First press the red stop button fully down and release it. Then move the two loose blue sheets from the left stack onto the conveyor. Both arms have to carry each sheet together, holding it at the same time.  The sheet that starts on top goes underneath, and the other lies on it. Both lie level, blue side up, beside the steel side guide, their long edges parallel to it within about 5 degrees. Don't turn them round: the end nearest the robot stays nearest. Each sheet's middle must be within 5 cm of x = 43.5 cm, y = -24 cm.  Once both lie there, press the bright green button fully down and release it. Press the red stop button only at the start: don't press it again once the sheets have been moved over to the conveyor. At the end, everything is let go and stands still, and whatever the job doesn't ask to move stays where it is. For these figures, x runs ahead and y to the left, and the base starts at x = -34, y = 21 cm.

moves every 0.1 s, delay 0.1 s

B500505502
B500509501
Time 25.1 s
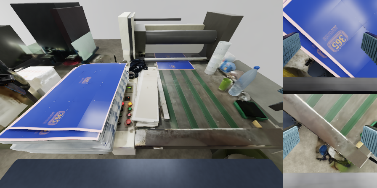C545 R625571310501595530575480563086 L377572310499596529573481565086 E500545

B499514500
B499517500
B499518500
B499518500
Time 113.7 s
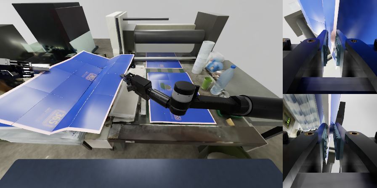C545 R471580368433512573484401502009 L367572372568542560444583505009 E500545

B498481501
B498481501
B498481502
B498481502
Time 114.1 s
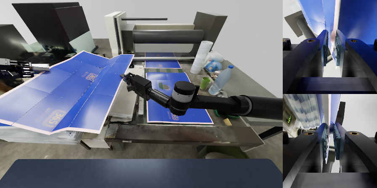C544 R469579368434512574484401502009 L365571373568542560444583505009 E500545

B498482501
B498482501
B498482501
B498481501
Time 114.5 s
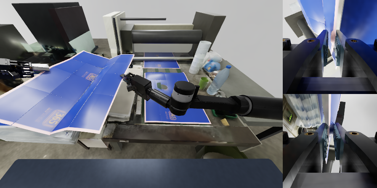C544 R472577368434512574484401502009 L368570372568542559444583505009 E500545

B498481502
B498481502
B498481501
B498481501
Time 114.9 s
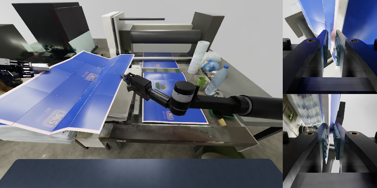C544 R471581370434512574484401502009 L367574374568542560444583505009 E500545

B498481502
B498481502
B498481501
B498481501
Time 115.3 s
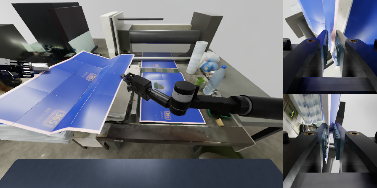C545 R474579366434512574484401502009 L369571370568542560444583505009 E500545

B498481501
B498481501
B498481502
B498481502
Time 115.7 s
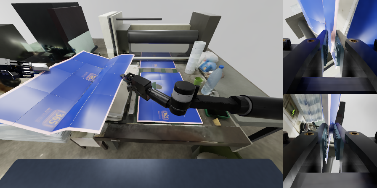C546 R473587363433512573484401502009 L368580366567542561444583504009 E500545

B498481502
B497482501
B497482501
B498482501
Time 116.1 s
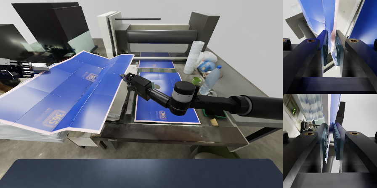C546 R473581366433512573484401502009 L368573369567542561444583504009 E500545

B498481501
B498481501
B498481502
B498481502
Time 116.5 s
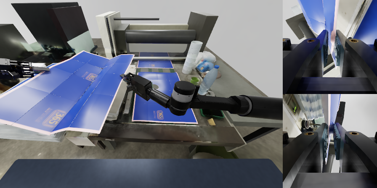C544 R472579373434512574484401502009 L367571377568542560444583505009 E500545

B498481501
B498486501
B499491501
hold
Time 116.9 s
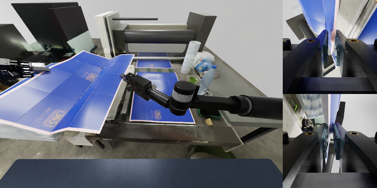C546 R474583364435512575484401502009 L369575370569542559444583506009 E500545

hold
hold
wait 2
R506501502 L505502502
R511503505500499501493 L511503504
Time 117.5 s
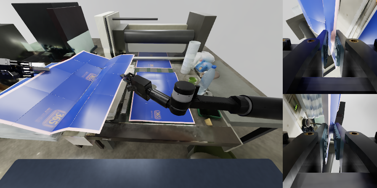C546 R474583364435512575484401502009 L369575370569542559444583506009 E500545

R513503506 L513503505500500501492
R514503506 L513503504
R513503506501500501493 L513503504
R513503506 L512503505
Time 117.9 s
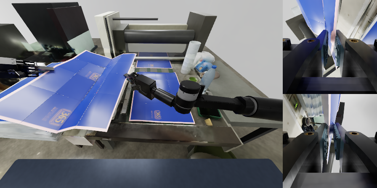C546 R479584366434511575485401502009 L375576372569543559443582507009 E500545

R513504505500500501493 L513504505500500501492
R513503505 L513504504
R513503506 L513503504
R513504506 L513503505
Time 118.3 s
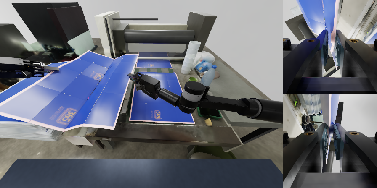C546 R484585368434510575486401501009 L380577374568543559443582507009 E500545

R514504506 L513504505500499501492
R513503506 L513504504
R513503506 L513503504
R513504505 L512504505
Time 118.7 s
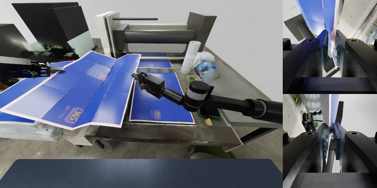C546 R489586371434510574486401501009 L386578376568543560442581506009 E500545

R514504506 L512504505
R513504505 L512504504
R513504505500499499493 L513504504
R513504506 L513504504500500499492
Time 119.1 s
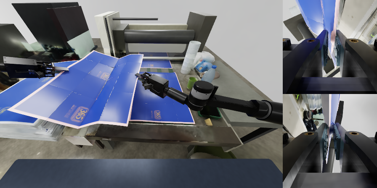C546 R495588373434510574486401501009 L390580378567543560442581506009 E500545

R513504506 L512505505
R513504506 L512505505
R513505506500500499493 L513504504
R512505505 L512504504500500499492
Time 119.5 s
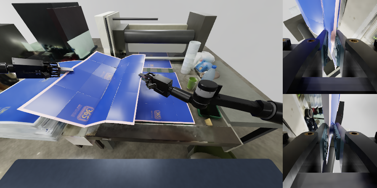C546 R500590375433511574485401501009 L395582379568543560443582506009 E500545

R513504506 L512505505
R513504506 L512505505
R513505505500500499493 L513505504500500499492
R513505505 L512505504
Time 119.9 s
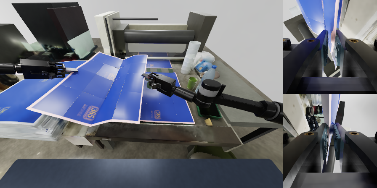C546 R505591377433511574484401501009 L400584381568542560444582506009 E500545

R513505506 L512505504
R512505506500500499493 L512505505500499499492
R512506505 L512506505
R512506505499500499493 L512506504
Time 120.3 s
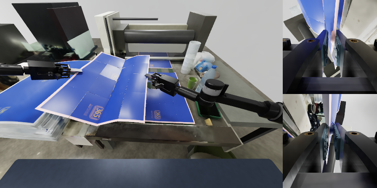C546 R510593379433512574483401501009 L405586383568541561444583506009 E500545

R513506505 L513505504
R513505506 L512505504500500499492
R512505506500499499493 L512506504
R512506505 L512506505
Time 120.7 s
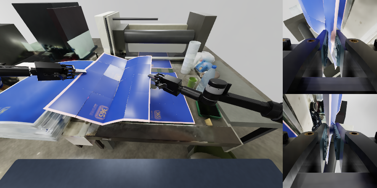C546 R515596381433514573481402501009 L410588385568541561445584505009 E500545

R512505505 L512506505500500499492
R512506505 L512506504
R512506505500500499493 L512506504
R512506505 L512506504500500499492
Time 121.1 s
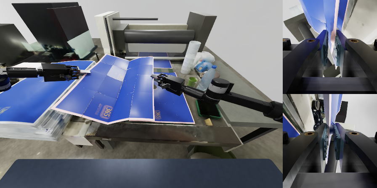C546 R520598383433514573481402501009 L415590387568540561446584505009 E500545

R512506505500500499493 L512507504
R512507505 L511507504500500499492
R512507505 L511506505
R512507506500500499493 L512507505500500499492
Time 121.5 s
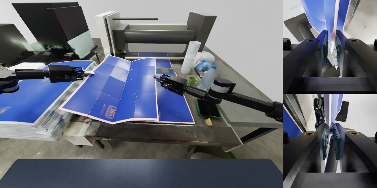C546 R525601385433515573480402501009 L420593388569539561447585505009 E500545

R512507506 L512507504
R512506505500500499493 L512507504499500499492
R512506505 L512507504499500498492
R512507505500500498493 L512507504
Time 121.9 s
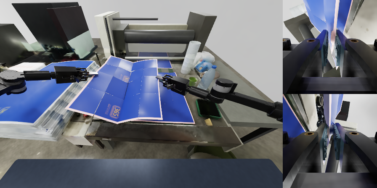C546 R530603387433516573478402501009 L425596390570538561449586505009 E500545

R512507505 L512507504
R511507505 L512506504
R512507505499499499493 L512506504500499499492
R512507505 L512507504
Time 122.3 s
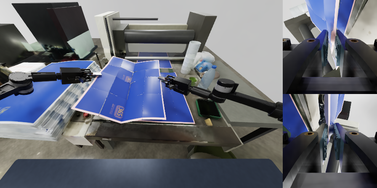C546 R535606389433517572477403502009 L430598392570538561450586504009 E500545

R512507505 L512507504
R511506505500500499493 L512507504
R511506506 L511507504
R512507505 L512507504
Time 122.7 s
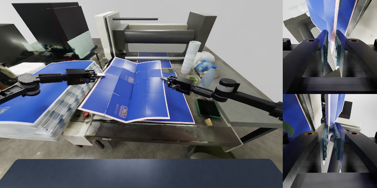C546 R540609392433518572476403502009 L435601393570537561450587504009 E500545

R512507505500500499493 L512507504
R512507505 L512507504
R512506505 L512507504
R512507505 L513507504
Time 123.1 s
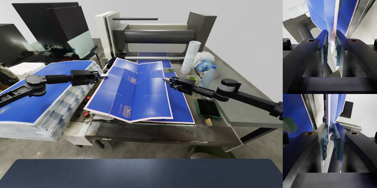C546 R544611393433519572474403501009 L439604395570537562450587504009 E500545

R512507505500500499493 L513507504
R511507505 L512507504
R511506505500499499493 L512507504
R512507505 L513507504
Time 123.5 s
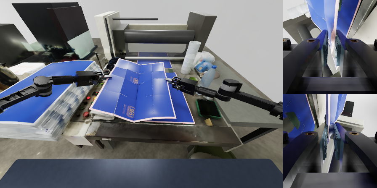C546 R550614396433520572473404501009 L444606397569537562450587504009 E500545

R512507506500500499493 L513507504
R511507505 L512507504
R511506505500500499493 L512507504500499500492
R511506505 L513507504
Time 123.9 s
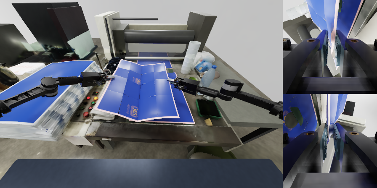C546 R555617398433520572472404502009 L449609399569537562450587503009 E500545

R512507505 L513507504
R511507505500500499493 L512506504
R511507505 L512506504
R511507505500499498493 L512507504
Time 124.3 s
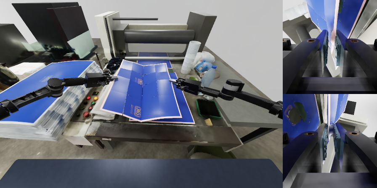C546 R559620400433521572471404501009 L454612401569537562450587503009 E500545

R511507505 L513507504
R511506505 L513507504
R511505505500500498493 L512507503500500501492
R511506505 L512507503500500502492
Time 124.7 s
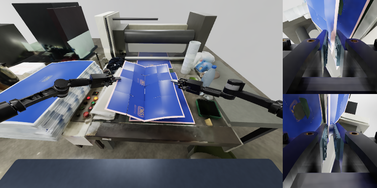C546 R564622402433523571469405502009 L459615402569537562450587503009 E500545

R510507505500500498493 L513506504
R510506505500500498493 L513506504501500502492
R510506505500500497493 L513507504
R510506505 L513506504500500503492
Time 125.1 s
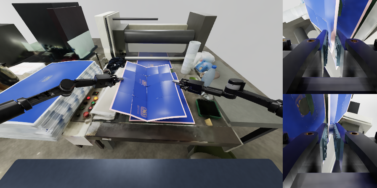C546 R569625404434525571466406502009 L464618404568539563448585503009 E500545

R510506505500500498493 L513506503
R510506505500500497493 L513506503501500503492
R510506505 L513506503500500503492
R509506504500499498493 L513506504501501503492
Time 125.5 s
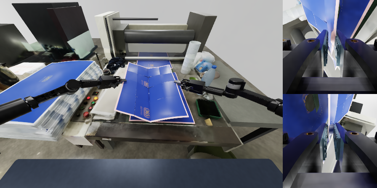C546 R573628405435527571463407502009 L469622405566542563445583502009 E500545

R509506504500499497493 L513506504501500503492
R510506505 L513507503
R510506505500500498493 L513506503501501503492
R509506505499500497493 L512506504500500503492
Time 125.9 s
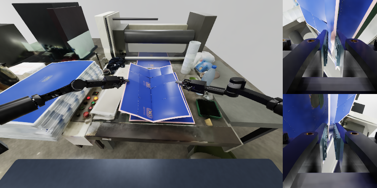C546 R577630408435530570460408502009 L474624406564544563442581503009 E500545

R509506505 L513506504500500503492
R509505505500500498493 L513506504500500503492
R510506504500500498493 L513506503500500503492
R509506504500500498493 L513506503501501503492
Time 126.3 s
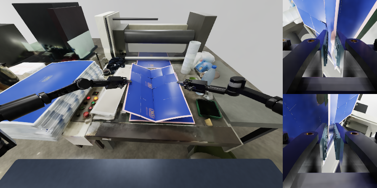C546 R581633409436532570457410503009 L479627408562546563439579502009 E500545

R509506504500500498493 L513506504501501503492
R509506504500500498493 L513506504500500503492
R509507504500500498493 L513507503
R509508504500500498493 L512507503500500502492
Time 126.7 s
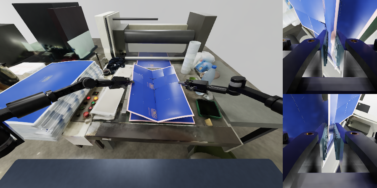C546 R585635411437534570454411503009 L484629410560548564436577503009 E500545

R509508504500500498493 L512508503500500503492
R509507504 L512508503501501503492
R509509503500500499493 L510509503
R508510502 L508510502500500501492
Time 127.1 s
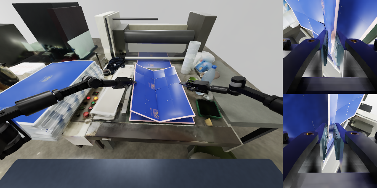C546 R590638413439536570452412503009 L489632411559550564433574504009 E500545

R509511502500500498493 L507512501499500502492
R508511502 L507511502
R505509501 L505509501
R503508500 L504507499
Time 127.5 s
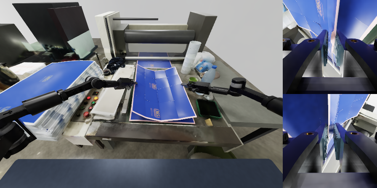C546 R594642414440537571450414502009 L490636413557551564431572504009 E500545

R503507500 L502507500
R503507500 L502507500500500501492
R503507500 L502507500
R504507500 L501507500
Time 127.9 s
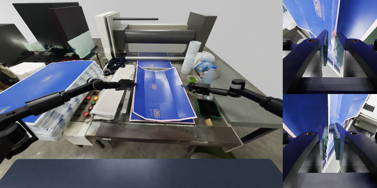C546 R595645414439537570450413502009 L491639413557552564431572504009 E500545

R504506500 L501507500
R503506500 L501506500
R501504500500500499523 L501504499500500500522
R500502500500500499523 L501501500500500500522
